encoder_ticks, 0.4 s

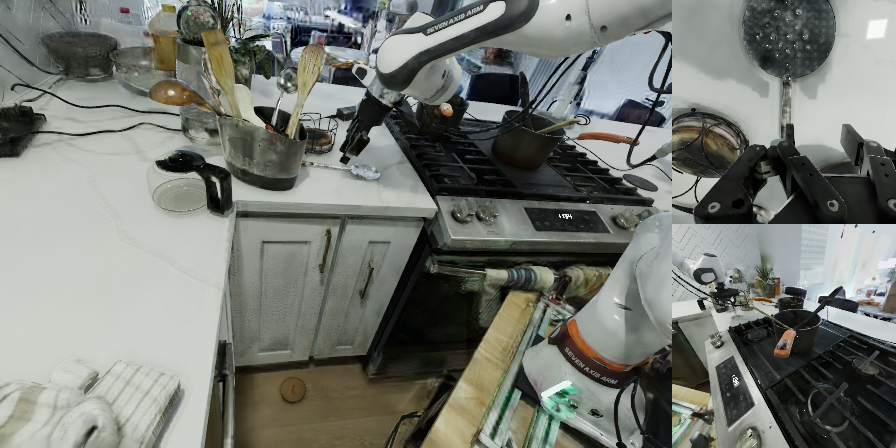R joints 10 11 -14 -116 26 141 -65, 652 -8 65, 29 20 -94, -66 75 -5, 45. Camera 214 620 451, 43 -65 -63, -74 -65 16
2159,2169,1888,723,2338,3657,1312,45

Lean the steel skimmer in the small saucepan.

2162,2205,1891,803,2328,3596,1362,45
